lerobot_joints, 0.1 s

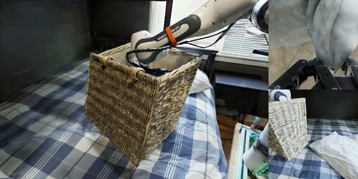R joints 3 18 3 -108 8 118 11, 577 95 254, -16 15 -98, 19 98 12, 30. Camera 229 665 734, 49 -70 -52, -82 -58 1
{"j1.pos": 2.6, "j2.pos": 18.4, "j3.pos": 3.4, "j4.pos": -107.7, "j5.pos": 8.0, "j6.pos": 117.7, "j7.pos": 11.2, "grip.pos": 35}

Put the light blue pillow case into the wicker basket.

{"j1.pos": 2.8, "j2.pos": 20.5, "j3.pos": 3.4, "j4.pos": -107.8, "j5.pos": 7.6, "j6.pos": 120.4, "j7.pos": 11.4, "grip.pos": 0}
